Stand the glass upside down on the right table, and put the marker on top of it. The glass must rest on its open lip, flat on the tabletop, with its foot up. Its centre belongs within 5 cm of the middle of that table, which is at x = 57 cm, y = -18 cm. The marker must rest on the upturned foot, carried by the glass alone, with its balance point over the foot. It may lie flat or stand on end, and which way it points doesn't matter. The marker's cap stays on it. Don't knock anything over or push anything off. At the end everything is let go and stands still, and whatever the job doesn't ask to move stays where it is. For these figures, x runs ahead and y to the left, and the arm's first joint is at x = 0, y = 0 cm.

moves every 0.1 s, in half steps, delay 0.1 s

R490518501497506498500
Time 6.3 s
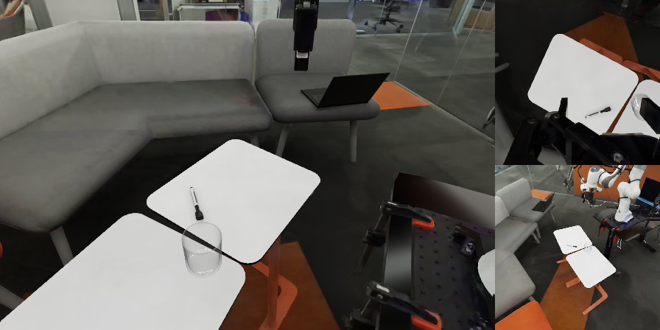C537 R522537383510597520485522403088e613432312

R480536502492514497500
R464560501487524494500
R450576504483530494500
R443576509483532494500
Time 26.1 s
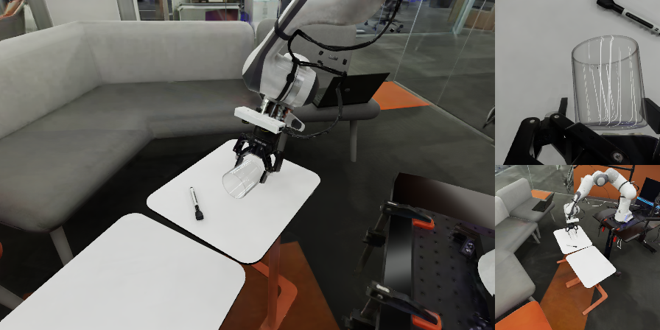C537 R502632414465583457422500563088e568486378

R483502508477500518500
R488498511483500515500
R488492511489500510500
R487486506491500506500
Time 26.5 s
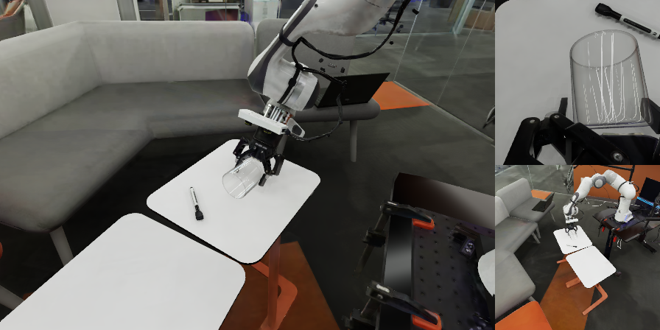C537 R502634414459576450422500563088e571492382

R486482503495500504500
R486482503495498504500
R493484503
R498490503
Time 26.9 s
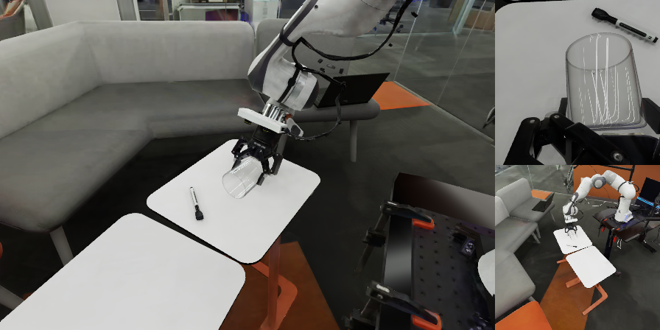C537 R500633414458575449422499563088e571493383

R503496502
R506500501
R504502500
R504502500
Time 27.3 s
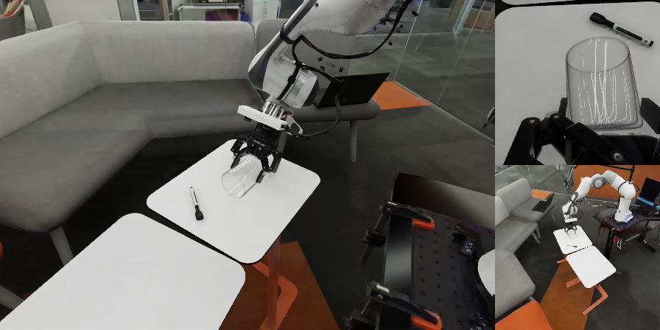C537 R500632415457574448422499563088e571493383

R503504499
hold
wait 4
R502500501501500498460
R500500500501500498460
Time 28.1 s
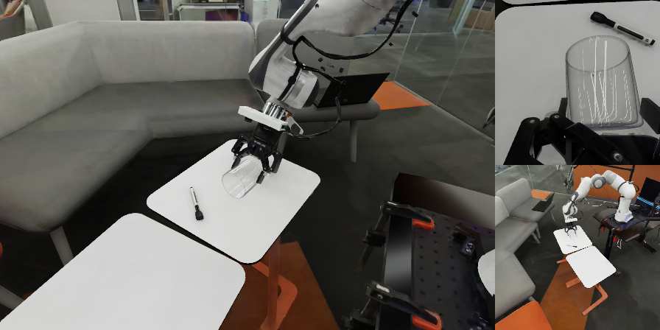C537 R500632414458574448422500563087e572494383

R500500500501500498460
R500500500501500498460
R500500500501500498460
R500500500501500498460
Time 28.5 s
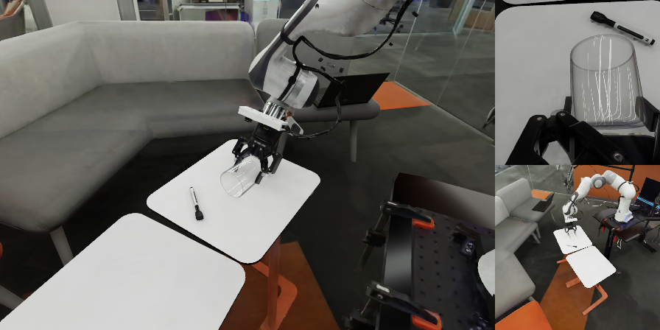C537 R500632414458574448422500563079e571493383

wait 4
R502492501506500494490
R503484502511500490490
R505472503524500480490
R507460500533500474490
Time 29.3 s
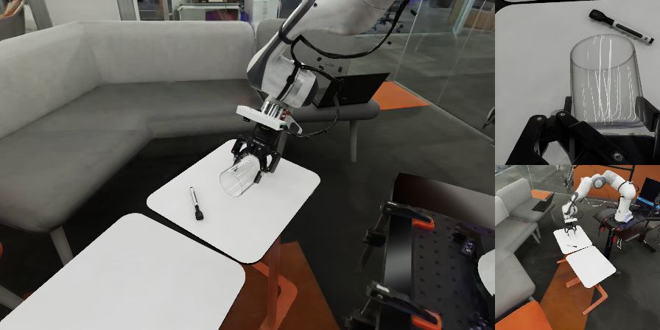C537 R499632416460577451422500563079e569491380

R511452493541500469490
R516446486543500466490
R521446482543500466490
R524446480541500464490
